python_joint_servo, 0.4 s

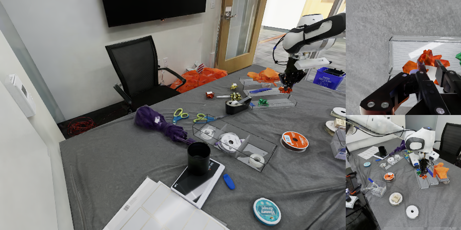R joints -22 56 -13 -65 10 119 -6, 656 -390 114, -4 -3 -100, 49 87 -4, 20. Camera 283 568 600, 68 -42 -61, -55 -83 -5
arm.servo_j([-0.380, 0.976, -0.232, -1.127, 0.169, 2.072, -0.111])
arm.gripper.move(0.020)

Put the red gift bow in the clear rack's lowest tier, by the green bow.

arm.servo_j([-0.412, 1.018, -0.204, -1.060, 0.198, 2.062, -0.140])
arm.gripper.move(0.000)
